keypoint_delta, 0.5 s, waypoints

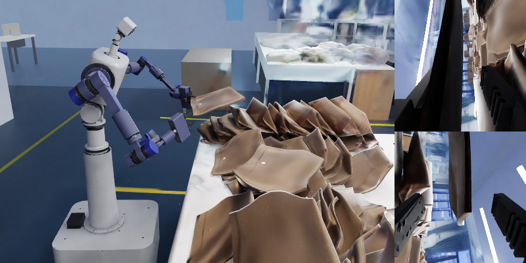R -35 667 2056, 62 -31 72, -31 -94 -13, 51. L -14 648 2397, 59 -9 -81, 16 99 1, 29. Base. Camera 923, 0 34 94, 100 0 0

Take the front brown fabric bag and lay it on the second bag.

R500499505504514503492484499 L500500500495471500505529500
